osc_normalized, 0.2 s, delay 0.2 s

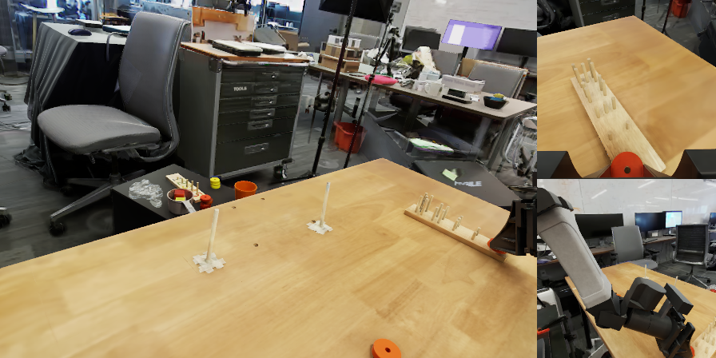R 405 -199 34, 79 -39 -48, -44 -90 0, 33. Camera 292 550 385, 67 -60 -43, -61 -78 13

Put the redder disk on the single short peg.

[0.000, 0.002, -0.002, 0.000, 0.000, 0.000, 0.32]
